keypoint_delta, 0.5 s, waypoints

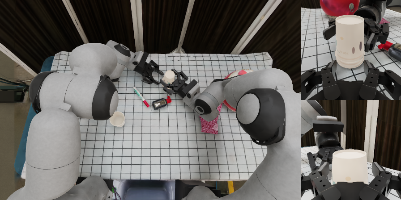R 100 786 443, -69 0 72, 72 0 69, 85. L 61 823 447, 84 45 -31, -34 0 -94, 55. Camera 853, 1 94 35, 100 -1 0

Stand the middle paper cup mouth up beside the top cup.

R499497498522500520480500480 L500500500502499504499499496
